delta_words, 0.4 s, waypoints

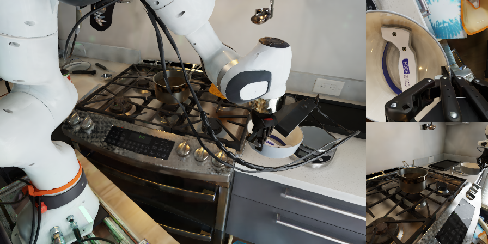R 235 523 568, 10 99 8, -73 12 -67, 5. Camera 640, -1 60 80, 100 2 0

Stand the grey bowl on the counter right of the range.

R right 2 down 14 near 1 ccw 1 tipleft 1 close 5
